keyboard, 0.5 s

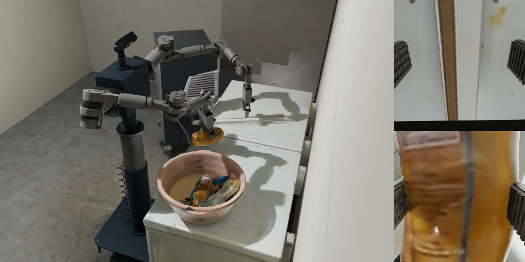R 67 1183 1688, 10 97 23, 51 15 -84, 69. L 318 1210 1970, 1 100 0, 6 0 -100, 79. Camera 1269, 0 56 83, 100 0 0

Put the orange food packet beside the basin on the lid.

R> a10 f11 w11 q1 x41 L> z2
